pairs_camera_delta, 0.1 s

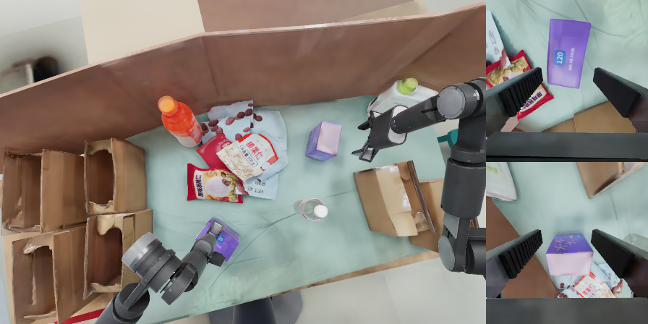R 344 -62 730, -1 11 99, -28 96 -10, 73. L -95 232 711, 1 12 99, -47 88 -10, 75. Camera 868, 0 -12 -99

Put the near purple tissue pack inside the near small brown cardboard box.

R: position x=+0 y=+0 z=+0 rotation rx=+0.1 ry=-0.1 rz=+0.0 grip=+2 | L: position x=+21 y=+5 z=+9 rotation rx=+0.1 ry=-0.5 rz=+5.1
